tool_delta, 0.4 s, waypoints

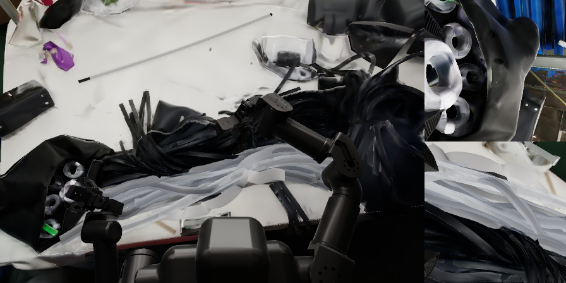R 64 990 436, -35 91 -24, -57 0 82, 94. L -552 1076 267, -84 43 33, 34 -5 94, 83. Camera 1207, 1 91 42, 100 -1 0

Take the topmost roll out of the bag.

R500500500500500500499 L497575411455490530472
